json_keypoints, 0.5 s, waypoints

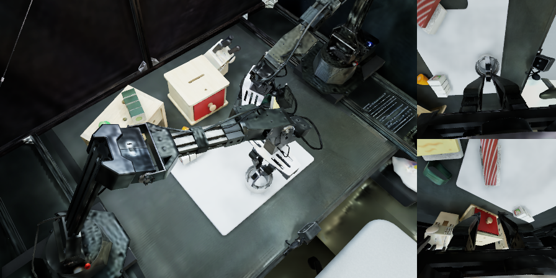R 69 -91 87, 25 18 -95, -56 83 1, 41. L -127 3 93, -1 0 -100, -100 0 1, 14. Camera -305 331 833, 39 -33 -86, -63 -77 0
{"right": {"points": [38.9, -112.7, 201.4, 85.7, -116.6, 86.9, 51.3, -66.3, 87.3]}, "left": {"points": [-126.3, 2.8, 212.8, -144.4, 2.6, 92.9, -110.0, 2.8, 92.7]}}

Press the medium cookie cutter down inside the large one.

{"right": {"points": [38.9, -112.7, 201.4, 86.0, -117.1, 86.9, 51.0, -65.8, 87.3]}, "left": {"points": [-105.3, 17.3, 257.9, -131.2, 17.1, 138.1, -81.3, 17.3, 137.7]}}
